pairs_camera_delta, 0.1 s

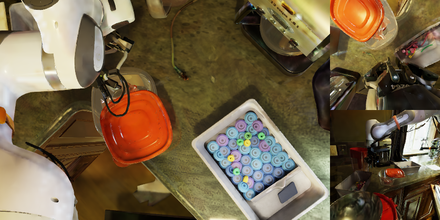R -111 -151 899, 17 6 98, -87 -45 18, 28. Camera 999, -16 -5 -99

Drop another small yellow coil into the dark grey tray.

position x=+35 y=+52 z=-11 rotation rx=+0.2 ry=-1.0 rz=-1.4 grip=+1
